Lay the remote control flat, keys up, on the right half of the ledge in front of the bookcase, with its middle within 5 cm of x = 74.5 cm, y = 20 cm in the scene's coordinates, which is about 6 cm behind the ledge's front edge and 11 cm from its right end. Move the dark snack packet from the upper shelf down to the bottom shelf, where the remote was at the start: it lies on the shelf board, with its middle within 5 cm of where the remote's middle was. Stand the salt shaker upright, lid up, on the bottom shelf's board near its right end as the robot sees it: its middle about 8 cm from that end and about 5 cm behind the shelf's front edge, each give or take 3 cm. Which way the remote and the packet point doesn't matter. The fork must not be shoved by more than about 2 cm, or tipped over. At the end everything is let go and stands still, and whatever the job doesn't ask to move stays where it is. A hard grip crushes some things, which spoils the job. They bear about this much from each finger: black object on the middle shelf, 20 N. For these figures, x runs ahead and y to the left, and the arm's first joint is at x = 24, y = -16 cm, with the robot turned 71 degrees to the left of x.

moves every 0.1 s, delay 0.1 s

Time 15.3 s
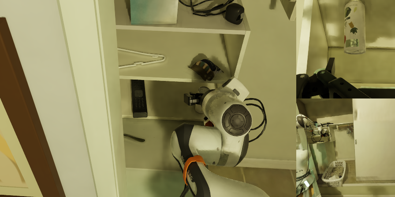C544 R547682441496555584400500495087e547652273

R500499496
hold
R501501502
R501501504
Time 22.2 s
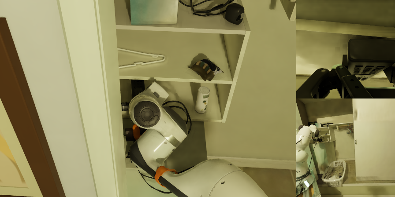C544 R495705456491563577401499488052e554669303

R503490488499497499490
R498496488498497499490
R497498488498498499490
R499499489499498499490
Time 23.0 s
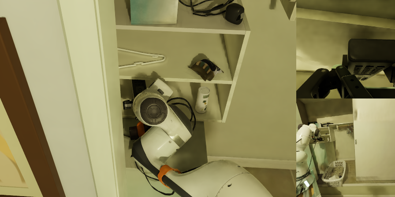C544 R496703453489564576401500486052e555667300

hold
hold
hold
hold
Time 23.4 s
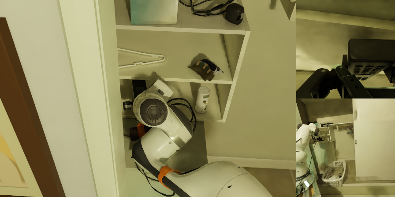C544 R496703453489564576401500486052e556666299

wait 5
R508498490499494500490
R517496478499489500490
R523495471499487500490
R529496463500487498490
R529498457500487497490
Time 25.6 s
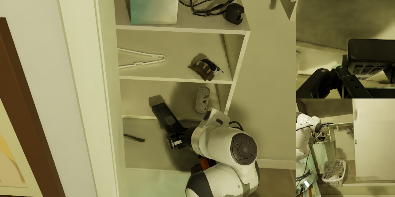C544 R527702413465565568411500454052e590663261

R525496455500491500490
R522503457501492500490
R520511460501493500490
R511521470501495500490
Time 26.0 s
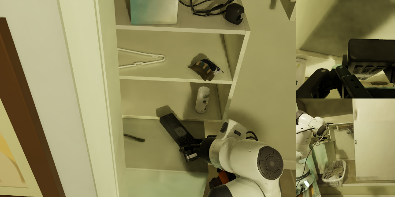C544 R535704402461565565414499449052e600669252

R504527478501496500490
R499523487501497499490
R498516494
R499507499
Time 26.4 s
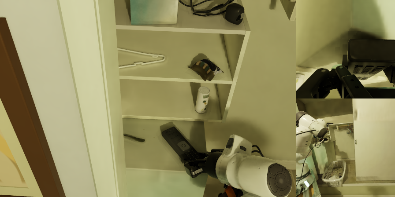C544 R535712397458566563416498446052e605673248

hold
hold
hold
hold
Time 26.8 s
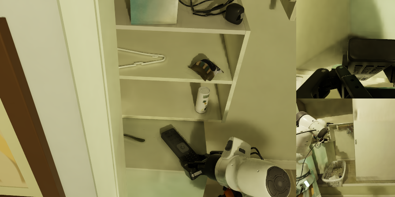C544 R535712397458565563416499446052e605673248

hold
R500499501501500500535
R500499500501500501535
R500499500500500501535
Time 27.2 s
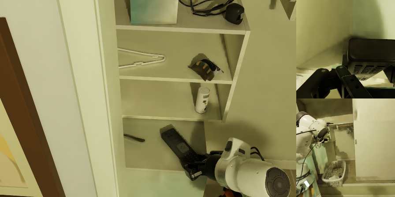C544 R536712397459565564416500446059e605674248

R499500500500500501528
R499501500499500500519
R499501500499500500510
hold
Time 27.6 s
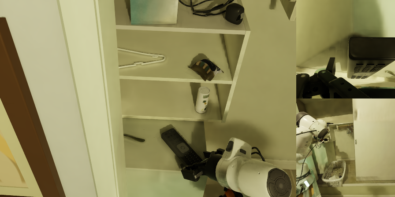C544 R536712397458564564416500446088e606674248

hold
hold
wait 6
R502482499
R503464498
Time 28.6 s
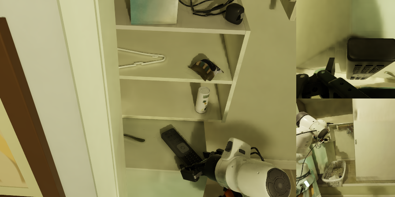C544 R536712397458565564416500446088e606674248

R503448497
R503438496
R502454496
R500473497
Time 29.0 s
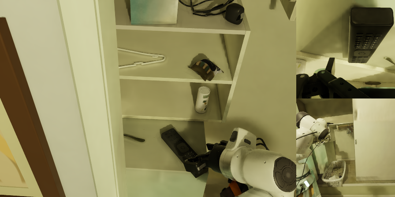C544 R537697396459565564416500446088e606675247

R499489498
R497496498
R497496498
R498496498
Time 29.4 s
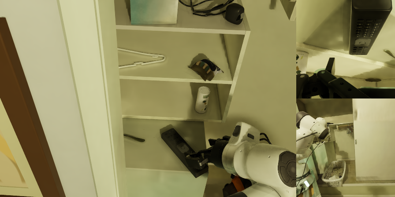C544 R537696396459565564416500446088e606675247

R498496499
R499496499
R500498499
hold
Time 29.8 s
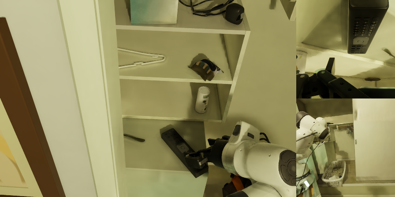C544 R537695396458565564416499446088e606675247

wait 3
R502499503e499499502
R504495510500502499500e498498509
R508488522498504498500e495495519
R512480536497508498500e491492532
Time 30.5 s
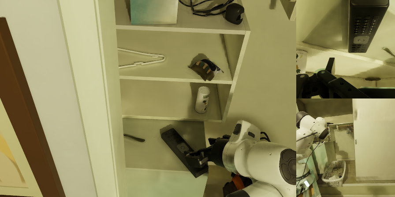C544 R537693396459565564416499446088e606675249

R516473550496512497500e486489545
R520467562496516495500e478486554
R522460568496519494500e470483559
R524452569497522494500e462481560
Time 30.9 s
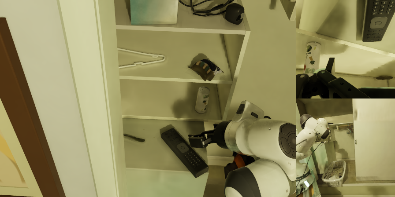C544 R542685409466569564411497455088e603673260

R525443566498525494500e455480558
R526436560500527495500e450479553
R525431551501528495500e447480547
R525430540502528496500e446481539
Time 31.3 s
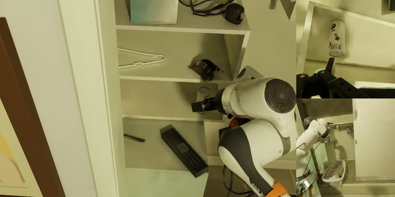C544 R548668425481571568403498475088e594670275

R524432530503527497500e448483532
R522438521504525498500e453485524
R520449514504521498500e461488518
R518464510503517498500e471491511
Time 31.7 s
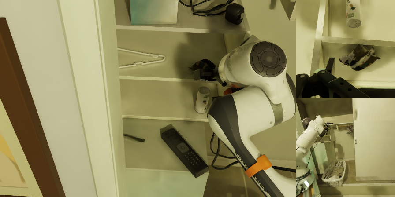C544 R551650431495570572400498495088e583666284

R516480508502512498500e481494507
R514492507502508498500
R513498507501506498500
R512501507501505498500
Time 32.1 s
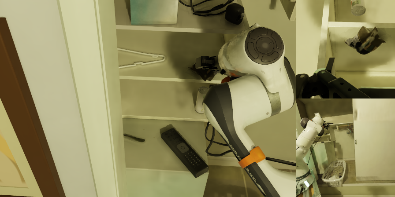C544 R552644431499569573400498501088e579665286

R510502507501505497500
R508503506501505497500
R506502505501504498500
R503500503501503498500
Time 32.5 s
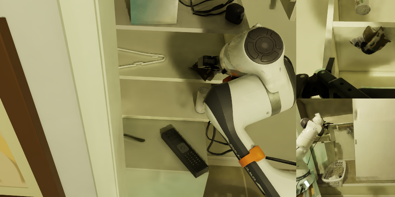C544 R554645432502569572400499504088e578665287

R502499502
R501498501
hold
hold
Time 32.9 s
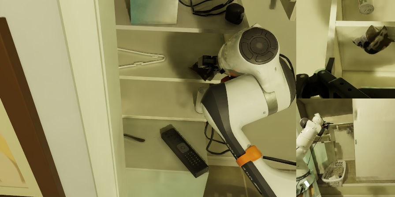C544 R555645432505568573400501506088e577664286

hold
hold
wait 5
R506515499501504501492
R513528497503508500492
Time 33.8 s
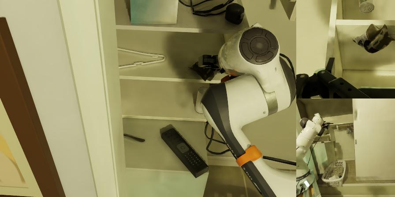C544 R555645432505568573400500507086e578664285

R518540495504512500494
R519548494504512499500
R516550494504512499500
R509539494503508499500
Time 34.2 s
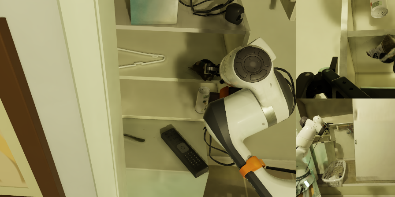C544 R562656434514565575402499519080e582664281

R502530499502505499500
R497523503
R492514505
R489508506
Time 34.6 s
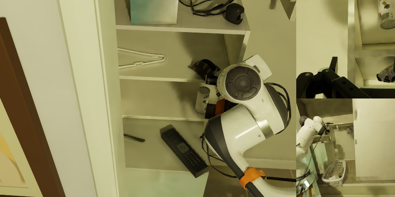C544 R563664435517564575403499523080e584664279

R483503506
R478500506
R477497508
R478495510
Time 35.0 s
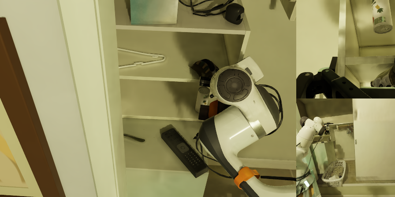C544 R558667437516564575403499522080e583664281

R481494512
R484493513
R490494510
R495494507
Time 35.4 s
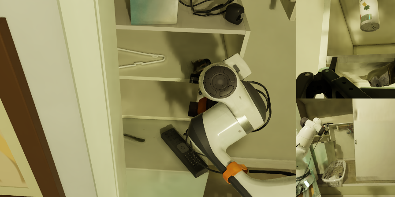C544 R552666441516563576402499522080e579664285

R497484500
R496474495
R483460493499501499507
R470451492498499499507
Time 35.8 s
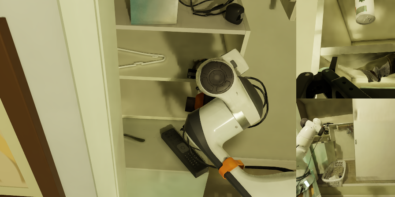C544 R550661442517562577403498523081e576664287

R473462493497499499506
R482478494497499499500
R495493495496499499500
R503501496496499499500
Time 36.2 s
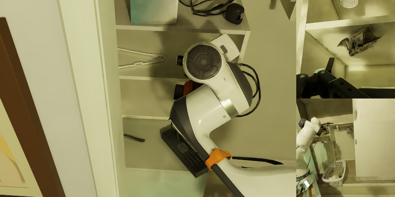C544 R542650441517560578403498523087e571663290

R505504497496499499500
R502505496496499499500
R500504496496499499500
R498502497
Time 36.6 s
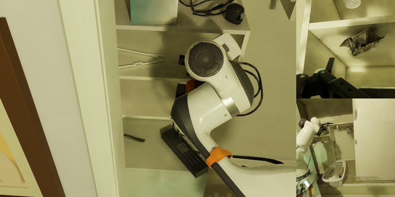C544 R544651440517563576403499522087e570663290

R498500498
hold
hold
hold
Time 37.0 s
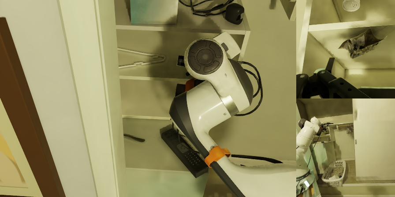C544 R543651440516564575402499522087e569663291

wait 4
R502509512502505500492
R504517524503509499492
R503518526503510500494
R502520532504511500500
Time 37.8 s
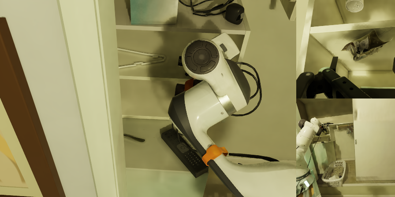C544 R545655444522563574404501527079e567664293

R502519533505511500500
R503518531505510501500
R502519527503507502500
R502519523502504503500
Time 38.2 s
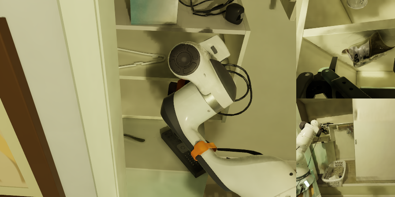C544 R546659451530560574407503536080e563667298

R502517518501502503500
R501515515501501503500
R500512512502501502500
R498509510
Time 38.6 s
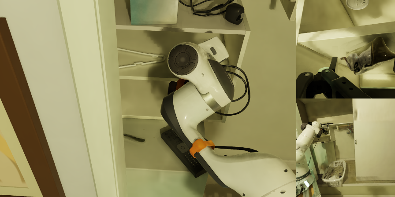C544 R548662453531561573407502538080e563669301

R496508509
R495508509
R495508509502500502470
R496508509502500502470
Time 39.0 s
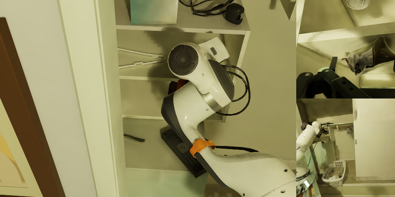C544 R548662454532560573408502538078e563669301

R496507508501500502473
R496505506501500502483
R497502504501499502492
R498501502
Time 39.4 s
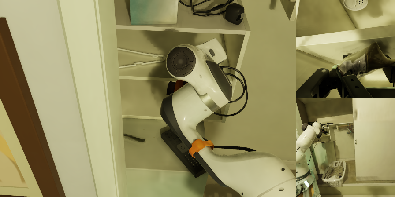C544 R547663455532560574408501539052e563670303

R498501501
R498501500
hold
hold
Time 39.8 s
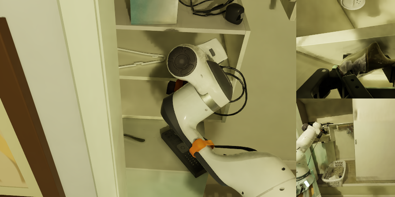C544 R547663456530560574408499538051e563671303

hold
hold
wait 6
R499491493
R497481487
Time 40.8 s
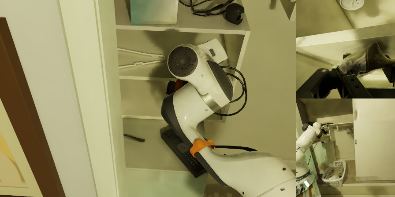C544 R547663456530560574407499538051e563670303

R498482487
R501484488
R504490490
R505493491498502498500
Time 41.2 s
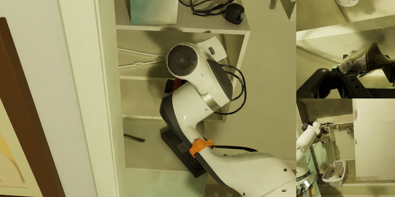C544 R545660455528559576407498537051e563670302

R505495492498502498500
R505495492498502498500
R504494493
R503495495
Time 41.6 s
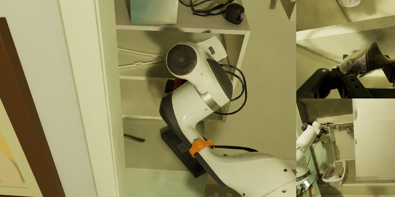C544 R545660453530560575407499538051e563669302

R503496497
R503499500
R503500502
R502501502
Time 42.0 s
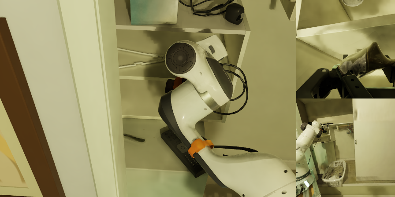C544 R546658452531560574408500538051e562669301

R500501502
R498500502
R498499502
R498499502
R498499502
R498499502
R498499502
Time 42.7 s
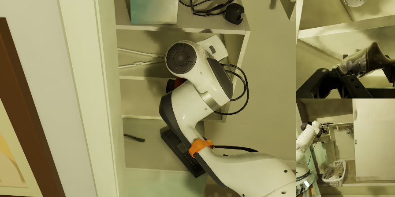C544 R546659452531560574408500539051e562669301

hold
hold
hold
hold
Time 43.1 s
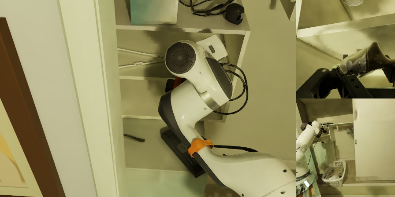C544 R546658452531560574408500539051e563668300

hold
R496500487499496501500
R491499472499494501500
R489498459499492500500
R489498448499492498500
R488502444499492497500
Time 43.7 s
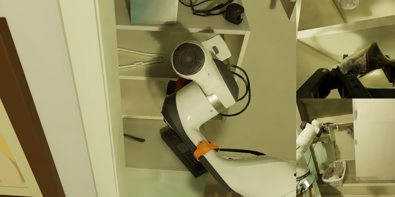C544 R543655445522561576405496531051e567665294

R487507443499492496500
R482516447498491496500
R478523451498490496500
R477526457499490497500
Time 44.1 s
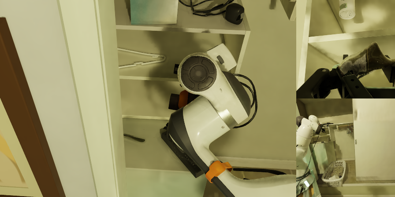C544 R538654431516562577403497522051e574660281

R472533471499490498500
R469539483500490499500
R467543492500490500500
R466544495501490500500
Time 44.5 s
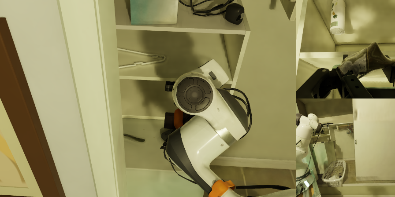C544 R530664426509563577401499512051e578659275

R467542498502491499500
R468542500502492500500
R467542501502493500500
R466541502502493501500
